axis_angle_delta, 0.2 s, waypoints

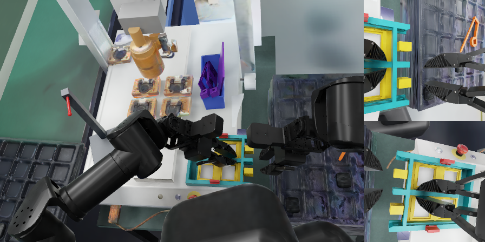R 325 -159 59, 15 39 -91, 96 -28 4, 27. L 378 -78 38, -23 -60 -77, -93 37 -1, 11. Camera -1 -9 967, 50 3 -86, -25 -95 -18

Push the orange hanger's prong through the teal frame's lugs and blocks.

right position: -0.4 -3.3 -0.3; rotation: -0.53 -0.12 0.84 7.9; gripper: 2.7
left position: 0.0 0.0 0.0; gripper: 0.0
